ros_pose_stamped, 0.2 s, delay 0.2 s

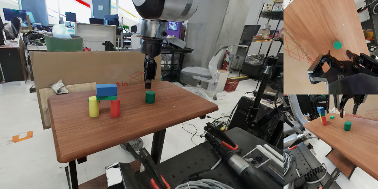R 581 -1 77, 2 0 -100, -89 45 -2, 64. Camera 116 310 274, 78 -49 -40, -50 -86 9
pose: {position: {x: 0.5815, y: -0.0006, z: 0.0768}, orientation: {x: -0.523, y: 0.853, z: -0.007, w: 0.008}}
gripper: {position: 0.0637}

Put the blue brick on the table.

pose: {position: {x: 0.5464, y: 0.1140, z: 0.1415}, orientation: {x: -0.608, y: 0.794, z: 0.001, w: 0.000}}
gripper: {position: 0.0635}
